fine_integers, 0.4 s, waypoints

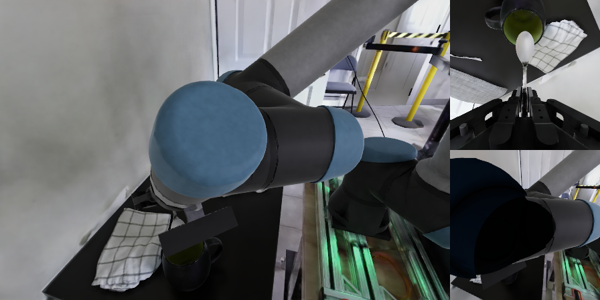R 399 275 248, 49 -45 -75, 69 72 2, 8. Camera 205 523 533, 28 -79 -54, -95 -32 -3
39915,27475,24804,9195,22585,-3212,773

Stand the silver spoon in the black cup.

40143,27586,17924,8158,22274,-3482,21
